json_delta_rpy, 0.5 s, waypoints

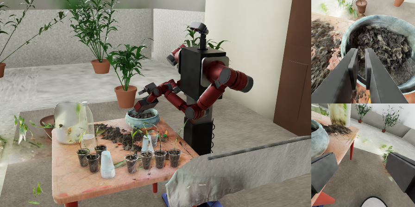R 294 -437 136, 93 0 -36, 11 -95 29, 78. L 413 -102 141, 23 -65 -72, -95 -32 -1, 10. Camera 945 1678 879, -32 -88 -34, -94 34 0

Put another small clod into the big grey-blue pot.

{"left": {"position": {"x": -0.2, "y": -37.9, "z": -58.5}, "rotation": {"roll": -2.1, "pitch": 0.0, "yaw": -0.5}, "grip": 0.00}}
